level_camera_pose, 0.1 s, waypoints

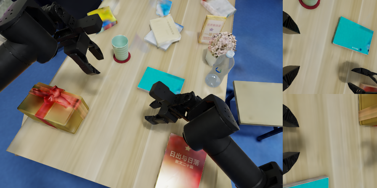R 37 679 273, -55 80 23, 39 0 92, 49. L -161 555 411, 41 91 -4, -8 -1 -100, 64. Camera 750, 0 89 46, 100 0 0
R509670318445580523539500592049 L460639353541591496492499400064

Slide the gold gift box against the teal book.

R498670312441578521535501593063 L448634351541591498495500400070
